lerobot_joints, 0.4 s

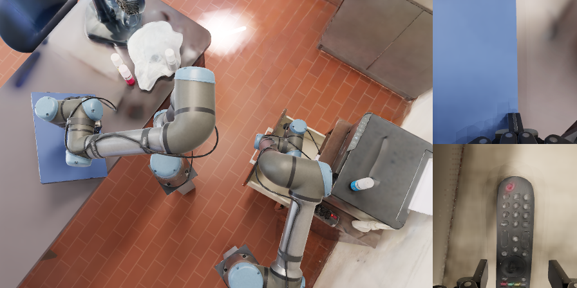R joints -47 -159 -84 -38 91 0, 543 63 322, -13 -12 -98, 67 -74 0, 64. L joints 56 -71 -127 -81 90 78, -164 535 799, 16 -7 -98, 91 -37 18, 0. Camera 32 -33 2105, 13 19 -97, 82 -57 0
{"right_j1.pos": -47.4, "right_j2.pos": -159.1, "right_j3.pos": -84.5, "right_j4.pos": -37.9, "right_j5.pos": 91.0, "right_j6.pos": 0.4, "right_grip.pos": 73, "left_j1.pos": 56.2, "left_j2.pos": -71.3, "left_j3.pos": -127.4, "left_j4.pos": -80.6, "left_j5.pos": 89.8, "left_j6.pos": 78.4, "left_grip.pos": 0}

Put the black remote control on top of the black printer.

{"right_j1.pos": -47.5, "right_j2.pos": -161.2, "right_j3.pos": -83.6, "right_j4.pos": -36.7, "right_j5.pos": 90.9, "right_j6.pos": 0.4, "right_grip.pos": 73, "left_j1.pos": 56.2, "left_j2.pos": -71.3, "left_j3.pos": -127.4, "left_j4.pos": -80.6, "left_j5.pos": 89.8, "left_j6.pos": 78.4, "left_grip.pos": 0}
